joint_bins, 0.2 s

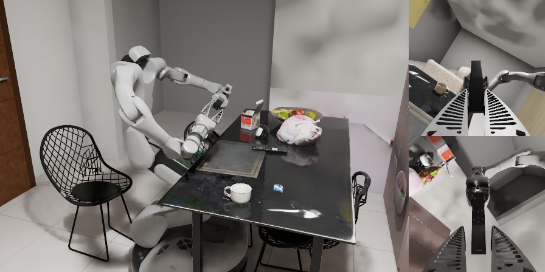R joints -6 -58 -132 -110 -67 -39 -62, 394 53 305, 9 92 37, -84 -13 53, 58. L joints 120 72 -21 -106 -85 18 -70, 369 151 294, 18 -98 5, -84 -13 52, 35. Camera 962 -1668 813, -32 88 -34, 94 34 0

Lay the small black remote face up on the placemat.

128 128 128 128 128 128 128 127 127 127 128 128 128 129 128 60
